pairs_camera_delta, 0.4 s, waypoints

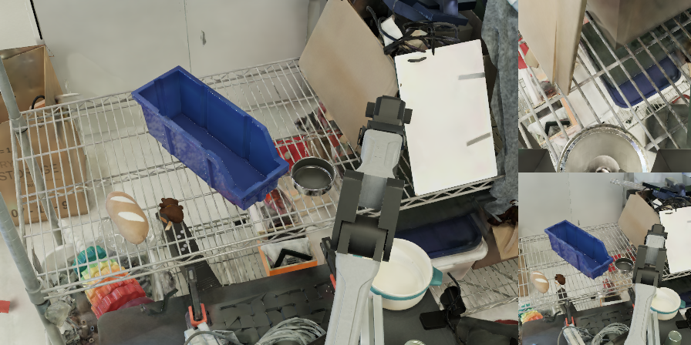R 248 24 1455, 14 17 97, 97 19 -17, 28. Camera 1116, 0 -67 -74

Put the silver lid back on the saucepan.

position x=+0 y=+0 z=+0 rotation rx=+0.1 ry=+0.0 rz=+0.0 grip=-28
